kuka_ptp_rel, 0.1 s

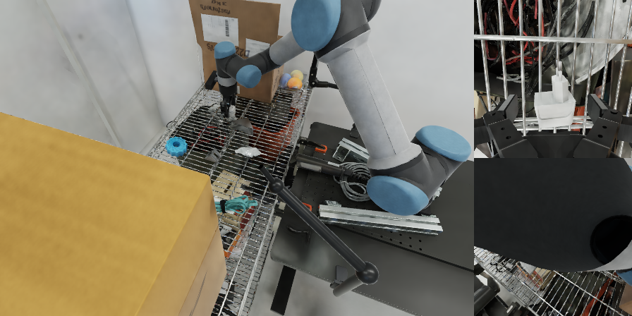R joints -212 -43 87 -137 -94 -31, 658 -269 30, -1 -9 -100, 0 -100 9, 74. Camera 325 573 770, 22 -61 -77, -95 -33 -1

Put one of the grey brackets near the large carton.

PTP_REL {A1 0.00, A2 -0.78, A3 -0.11, A4 0.91, A5 0.00, A6 -0.01}
GRIP(74.1)
